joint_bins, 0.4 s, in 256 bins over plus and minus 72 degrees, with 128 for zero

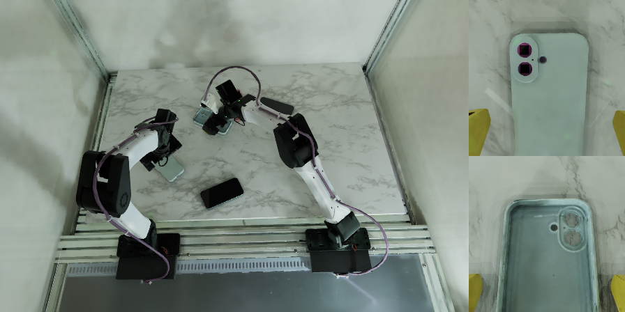R joints 37 149 123 -27 -17 -21, 486 106 24, 29 58 -76, 89 -46 -1, 93. L joints -11 93 54 -41 -17 -54, 308 287 57, 23 24 -95, 69 -73 -2, 89. Camera -179 12 985, 46 1 -89, -2 -100 -2

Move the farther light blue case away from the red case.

128 128 128 128 128 128 254 128 129 128 128 128 128 246
